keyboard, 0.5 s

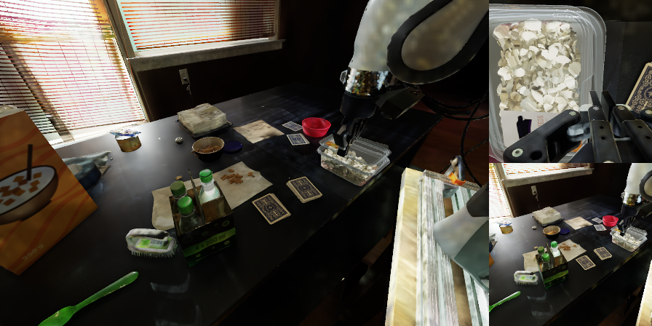R 268 305 448, 1 100 0, -78 1 -62, 7. Camera 412, -2 60 80, 100 4 0

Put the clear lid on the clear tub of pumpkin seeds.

> x7
